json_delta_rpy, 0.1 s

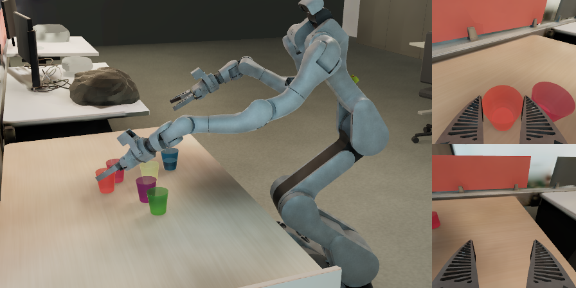R 531 -450 191, 88 6 -47, 7 -100 0, 119. L 822 84 75, 74 -36 -57, -43 -90 0, 84. Base. Camera 625 1957 865, -12 -93 -34, -99 12 0

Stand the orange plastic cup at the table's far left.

{"left": {"position": {"x": 1.0, "y": -0.4, "z": 9.3}, "rotation": {"roll": 0.0, "pitch": -0.2, "yaw": -0.1}, "grip": 0.62}}
